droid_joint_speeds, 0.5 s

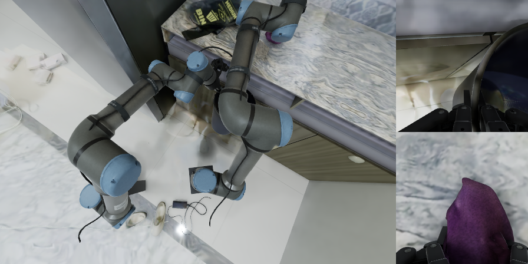R joints -111 -122 -47 -68 81 13, 714 -742 892, 45 -34 -83, -61 -79 0, 56. L joints -132 -123 -66 -57 74 -2, 468 -421 723, 10 -47 -88, -71 -65 26, 8. Camera 26 -224 1426, 29 -6 -95, -12 -99 3

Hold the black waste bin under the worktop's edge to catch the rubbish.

[0.03, -0.04, 0.07, -0.04, -0.02, 0.03, 0.79, 0.03, 0.01, -0.02, 0.00, -0.01, 0.03, 1.00]
